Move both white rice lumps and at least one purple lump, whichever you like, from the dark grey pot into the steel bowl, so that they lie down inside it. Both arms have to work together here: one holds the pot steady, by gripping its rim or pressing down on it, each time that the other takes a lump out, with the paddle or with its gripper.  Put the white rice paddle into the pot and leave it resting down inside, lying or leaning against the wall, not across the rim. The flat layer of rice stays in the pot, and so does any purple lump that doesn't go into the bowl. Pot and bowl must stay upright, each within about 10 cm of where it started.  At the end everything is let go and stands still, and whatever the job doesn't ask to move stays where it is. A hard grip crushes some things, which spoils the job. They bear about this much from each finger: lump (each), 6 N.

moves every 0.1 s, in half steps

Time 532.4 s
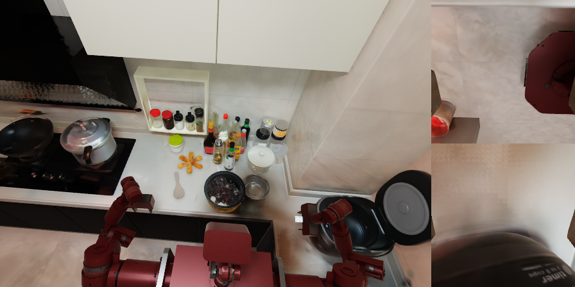C550 R619779352500596529509472595074e657760299 L413780364500600499600499495074e383761329

Re502500496
R492498503504500506500e506500492
R488496503505500513500e512500479
R484496502505500518500e518498471
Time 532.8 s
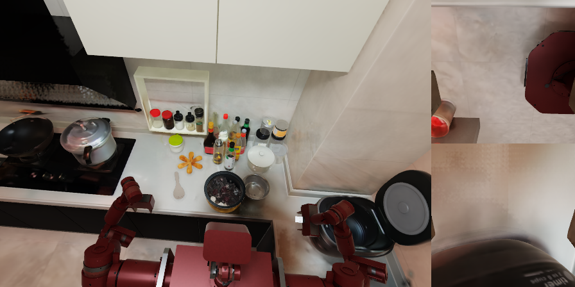C550 R617778351493595530510470595074e659760296 L413780364501600499600499495074e383761329

R478490499508500521500e523498462
R473484497510500526500e528496453
R468476494511502534500e532492444
R465464491511504538500e534486439
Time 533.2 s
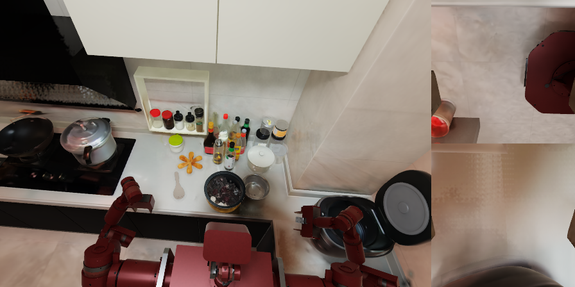C550 R611774350472589537518467593074e665759285 L413780364501600499600499495074e383761329

R462450487511504540500e536480439
R460434486509504543500e537472438
R460418486510506546500e538466434
R462406483509508548500e537460433
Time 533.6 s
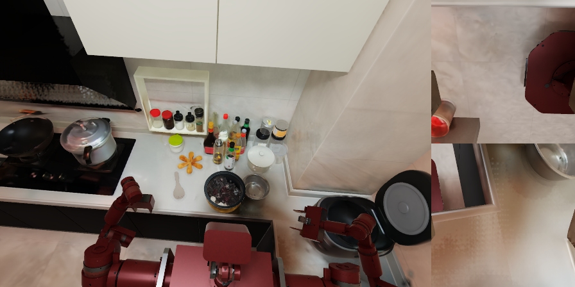C550 R602758347446571545533469589074e673752271 L413780364501600499600499495074e383761329

R464392482506508551500e536454435
R466376483505510553500e534446439
R472370483503510552500e532440442
R478366486499510552500e529436450
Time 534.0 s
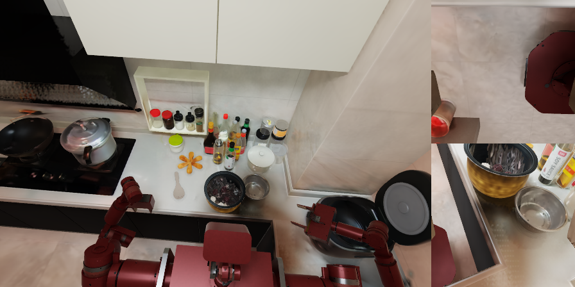C550 R596730343426544552550483585074e680740257 L413780364501600499600499495074e383761329

R483362490497510551500e528434458
R487366494496510549500e523434462
R494368499494510548500e520432470
R498378504493510545500e515436476
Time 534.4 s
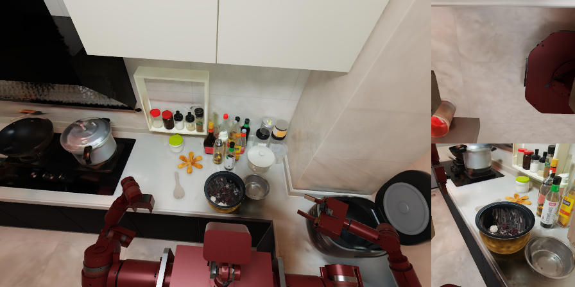C550 R594701342419516556558507581074e685726250 L413780364501600499600499495074e383761329

R501390507490508542500e513438482
R504402511492508538500e511444490
R505416513492508533500e508450493
R505436513490506526500e507458499
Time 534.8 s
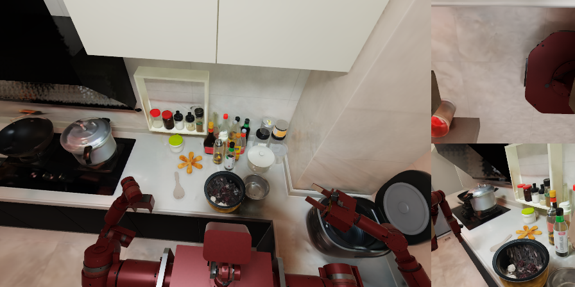C550 R594681344420498560558528577074e687714247 L413780364501600499600499495074e383761329

R506448511493504521500e504466500
R502464510493504515500e504476502
R501482507496502509500e502488501
R502492501e500498500
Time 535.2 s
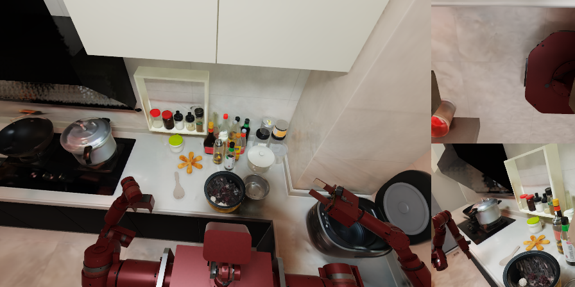C550 R595674346422493562556536575074e688709248 L413780364501600499600499495074e383761329

hold
hold
hold
hold
R501502503498502499500e500496500
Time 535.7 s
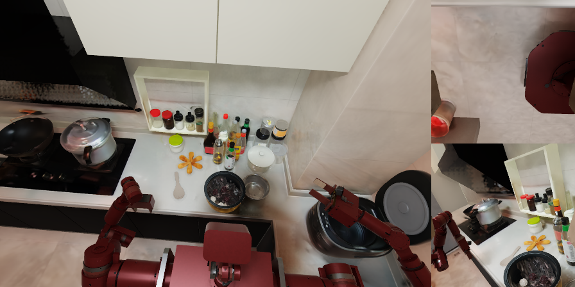C550 R595674346422493562556537574074e688708248 L413780364501600499600499495074e383761329

R506506511497504492500e502480501
R512512523494504484500e505458504
R516518533491506476500e504436511
R520520544490510469500e503418517
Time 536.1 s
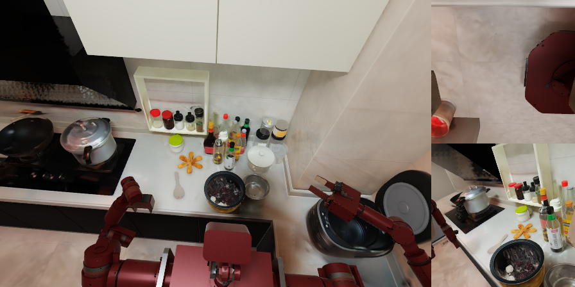C550 R598677352425507565564532570074e688698250 L413780364501600499600499495074e383761329

R522522554488510464500e499406528
R522524563484510458500e491394544
R520524573482512457500e484388561
R516520582483514455500e474386578
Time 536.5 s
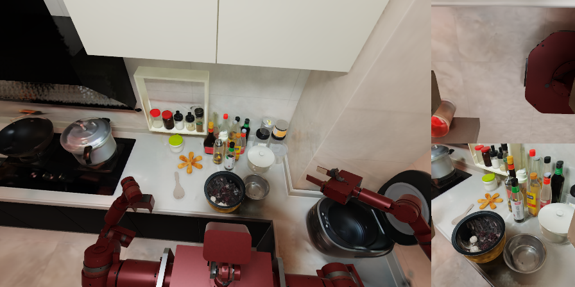C550 R603681367438537569578518560074e686676261 L413780364501600499600499495074e383761329

R505516592481514454500e460388600
R489514598482514457500e444396620
R469514604482516461500e431412635
R447514608484516467500e416434649
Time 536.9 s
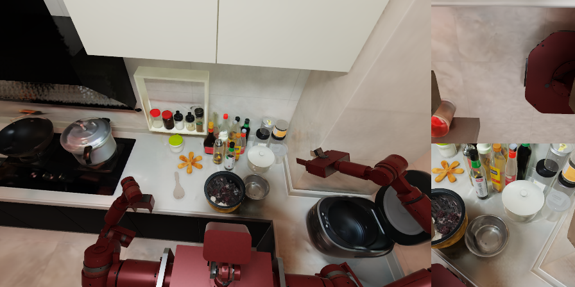C550 R599684389462562568588501548074e673656287 L413780364501600499600499495074e383761329

R426520607485514474500e403458654
R400526600487516481500e387480655
R386542589486518487500e378506651
R368556575485518495500e368530643
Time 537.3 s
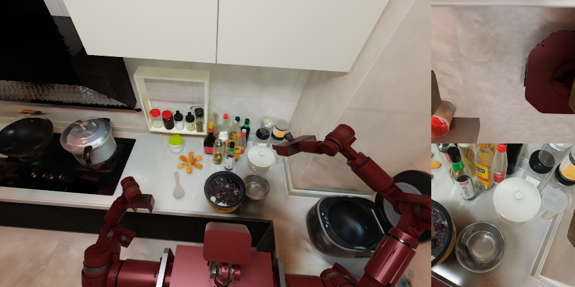C550 R578690409479573565593495536074e648654319 L413780364501600499600499495074e383761329

R364570555481520503500e365552626
R362580535480520506500e362566607
R365594514475522506500e363576586
R371600495473522507500e366578565
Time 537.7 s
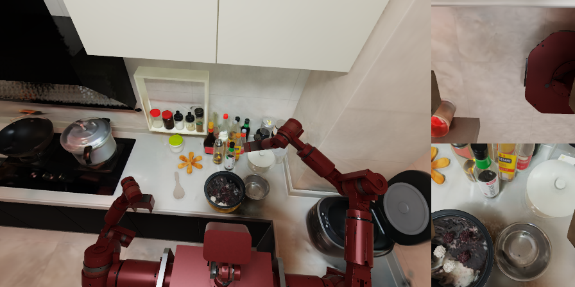C550 R549709416486583554598504519074e619667341 L413780364501600499600499495074e383761329

R383600476472522509500e379580545
R398596463472522509500e391576528
R413590454473520507500e405568517
R429576453476518505500e418556507
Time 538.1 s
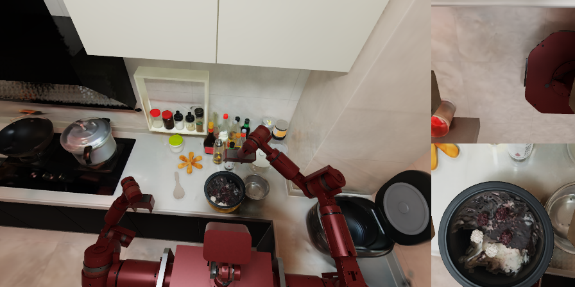C550 R528728408488592538599512501074e597682347 L413780364501600499600499495074e383761329

R444562458479514502500e432544500
R458544466485510500500e449530497
R477524479491506500500e473518497
R493508492e492506499
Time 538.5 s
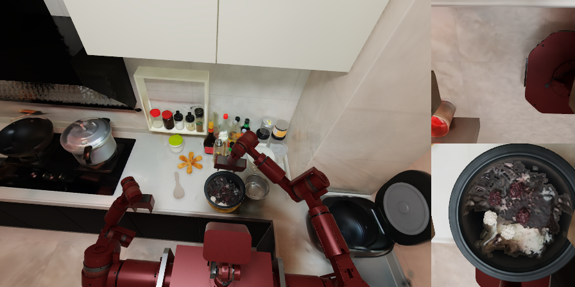C550 R520736401490595530599512493074e587688347 L413780364501600499600499495074e383761329

hold
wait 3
L505502502501500498500e501502498
L525508507501500492500e506506496
L550516511503498484500e510512491
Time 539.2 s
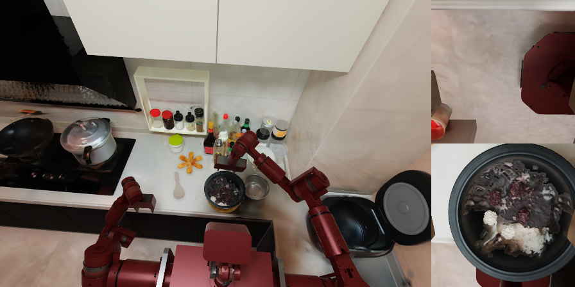C550 R521736401490595530599513493074e587689347 L417781365505600500600495495074e384762328

L571520517506496476500e515516487
L593522522507496470500e518520484
L608522524507494466500e523524482
L618516526506492461500e526526477
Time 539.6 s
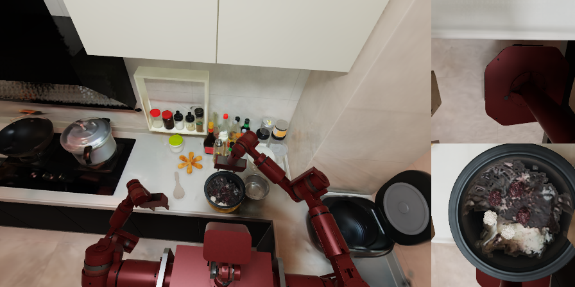C550 R521736401490595530599513493074e587689347 L438785370529596506596471499074e388767325

L626510526506490457500e527528473
L628500527507488455500e529530469
L626492528508486453500e530528467
L621484528506486452500e531528466
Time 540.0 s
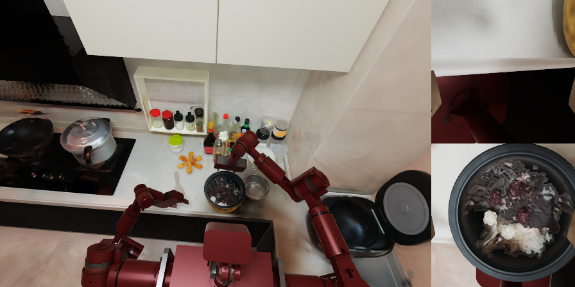C550 R521736401490595530599513493074e587689347 L466785376559580515580440505074e394772319

L609478525504486456500e530524467
L596470525504484458500e530522467
L583466524503484460500e527520468
L569468522501484463500e525518469
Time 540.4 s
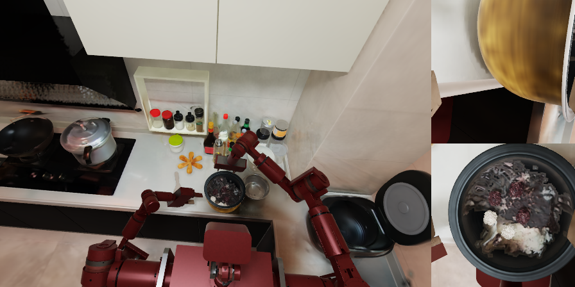C550 R521736401490595530599513493074e587689347 L486778382578557525556418511074e400777312

L555470520501486468500e521514472
L541474516503488475500e516510479
L526482511501492483500e514508484
L515490507500496491500e510504493
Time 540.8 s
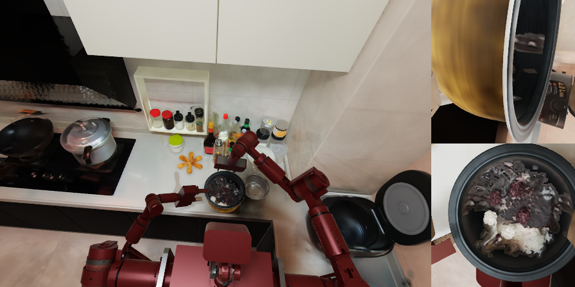C550 R521736401490595530599513493074e587689347 L494773385585543532541410514074e404779308

L505496502e503502497
hold
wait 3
R500500500500500500494 L501502498500500500494
R500500500500500500494 L503502499500500500494
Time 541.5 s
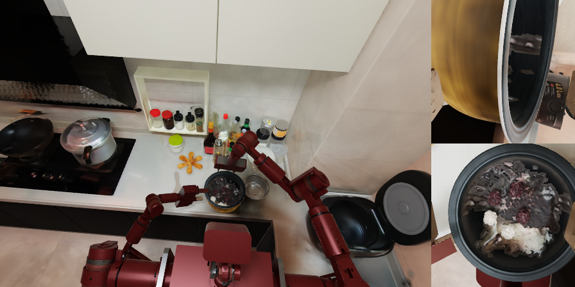C550 R521736401490595530599513493071e587689347 L494773385585542532540409514070e404780307

R500500500500500500489 L504502500500500500489
R500500500500500500489 L504502500501500498489
R500500500500500500489 L503504499500500500489
R500500500500500500489 L503504499500500500489
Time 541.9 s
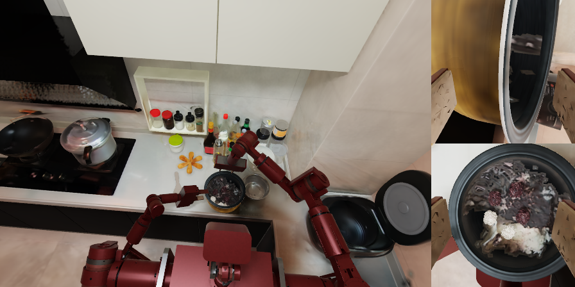C550 R521736401490595530599513493054e587689347 L495773385585542532540409514053e405780307

R500500500500500500492 L504502502500500500489
R500500500500500500495 L504502500500500500489
L504504500500500500489
L502502501500500500489
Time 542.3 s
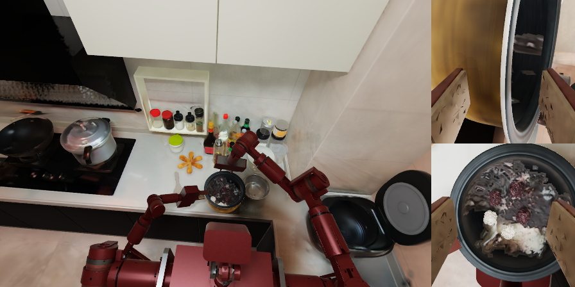C550 R521736401490595530599513493049e587689347 L495774385585542532540409515037e405780307

L500500500500500500489
L501500498500500500489
L500500500500500500489
L500500500500500500489
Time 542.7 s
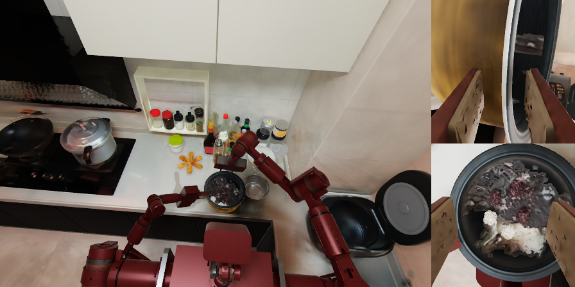C550 R521736401490595530599513493049e587689347 L495774385585542532540409515020e405780307

L500500500500500500489
L500500500500500500491
L500500500500500500493
L500500500500500500495
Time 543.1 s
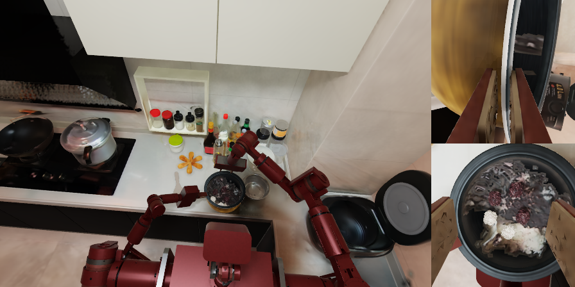C550 R521736401490595530599513493049e587689347 L496774385585542532539409515005e405780307

L500500500500500500495
hold
hold
hold
L500500500500500500504
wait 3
R497530497493500501500e493516501
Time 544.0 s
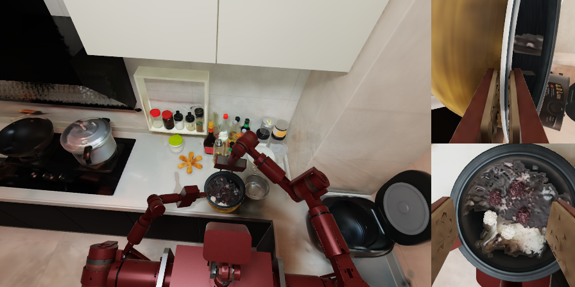C550 R521738401490595529599513493048e587691347 L496774385585542532539409515004e405780307

R490610483472500505500e481558503
R484694458450502508500e467600496
R483734425440502511500e462622487
R485712406446502509500e463610479
